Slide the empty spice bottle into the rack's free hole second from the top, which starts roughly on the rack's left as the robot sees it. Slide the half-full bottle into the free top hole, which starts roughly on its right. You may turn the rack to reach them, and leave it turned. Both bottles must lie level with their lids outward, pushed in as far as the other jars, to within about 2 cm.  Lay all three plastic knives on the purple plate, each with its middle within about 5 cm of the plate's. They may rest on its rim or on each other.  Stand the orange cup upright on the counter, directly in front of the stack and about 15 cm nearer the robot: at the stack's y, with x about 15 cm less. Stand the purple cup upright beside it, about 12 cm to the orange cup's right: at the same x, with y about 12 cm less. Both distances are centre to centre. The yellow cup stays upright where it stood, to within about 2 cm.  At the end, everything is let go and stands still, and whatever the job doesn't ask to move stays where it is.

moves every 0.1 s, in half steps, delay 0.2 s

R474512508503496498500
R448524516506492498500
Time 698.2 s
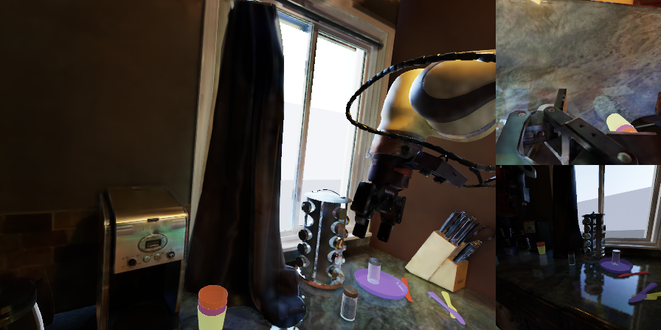C506 R567547366479597490418476448088e660476283

R424534523509488496500
R435530518508490497500
R430530522507488495500
R426530527509488496500
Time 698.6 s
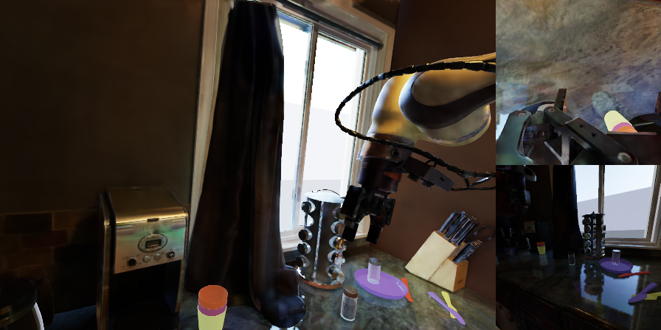C506 R559551367480598493420479444088e657474287

R416532529511486495500
R437526524509488496500
R434528524508488494460
R430530529509486496460
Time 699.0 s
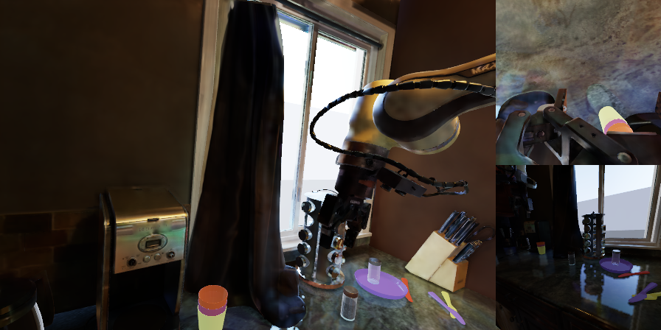C506 R549556370481598496422483439088e650471293

R417534531511486495460
R435526525509488496466
R432530525509488496475
R427530528509488496484
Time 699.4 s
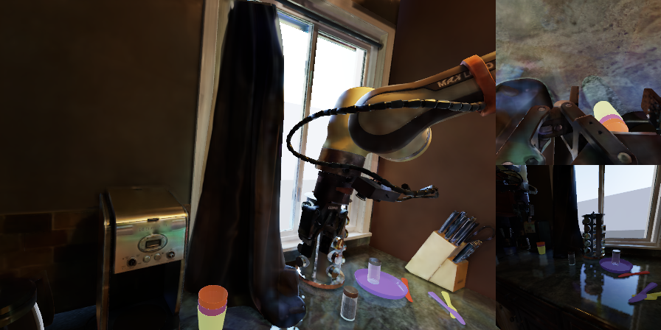C506 R540560373483599499426487434056e642468300

R416534529511488495493
R433526522509490496500
R428530523509492496500
R423532526509490496500
